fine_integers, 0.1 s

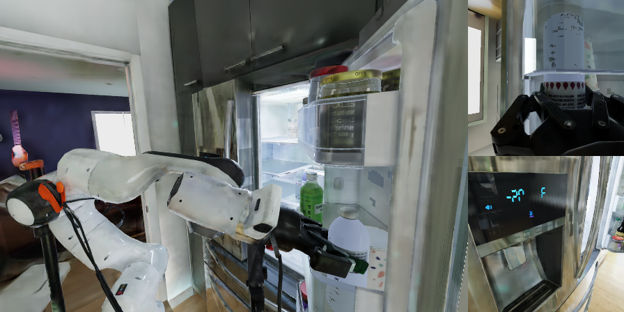R 283 -447 423, 71 -60 -37, 65 76 0, 64. Camera -75 -583 661, 59 79 -15, 80 -60 -4
28281,-44730,42309,6897,18555,-4633,6366

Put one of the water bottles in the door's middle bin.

28297,-44914,42071,6933,18631,-4625,7618
